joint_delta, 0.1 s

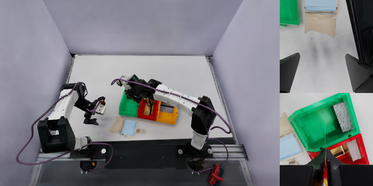R joints 53 104 90 -42 5 -5, 276 41 162, 40 39 -83, 82 -56 13, 0. L joints 6 78 56 -85 41 115, 171 235 135, -15 -67 -73, -97 23 0, 90. Camera -169 17 957, 52 -1 -86, 0 -100 1

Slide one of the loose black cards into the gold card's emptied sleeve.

R457476442554388594499 L500500500500500500499
